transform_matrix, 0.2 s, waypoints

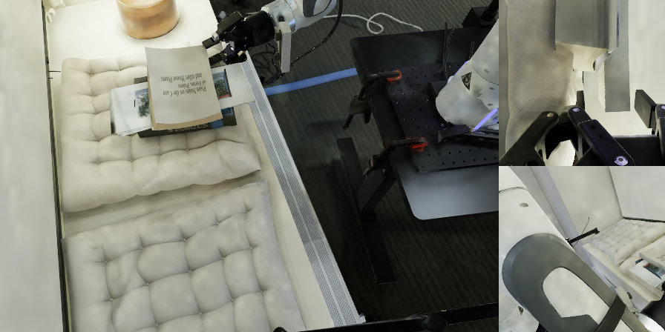R 601 -174 106, 92 39 -3, 3 2 100, 51. Camera 589 486 749, -6 -47 -88, -99 13 0
matrix: -0.390 0.030 0.920 0.601 0.921 0.017 0.389 -0.174 -0.004 0.999 -0.034 0.106; gripper: 0.051

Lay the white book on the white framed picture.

matrix: -0.308 0.005 0.951 0.543 0.951 0.003 0.308 -0.192 -0.002 1.000 -0.006 0.142
